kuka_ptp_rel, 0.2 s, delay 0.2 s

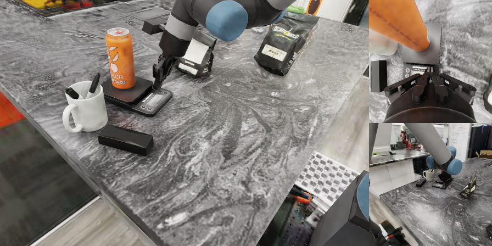R joints -201 -63 113 -146 -71 -33, 613 -4 41, 22 26 -94, 26 -94 -20, 1. Camera 207 454 416, 42 -64 -65, -80 -59 6

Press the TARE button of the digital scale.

PTP_REL {A1 0.00, A2 0.07, A3 0.23, A4 -0.30, A5 0.00, A6 0.00}
GRIP(0.0)
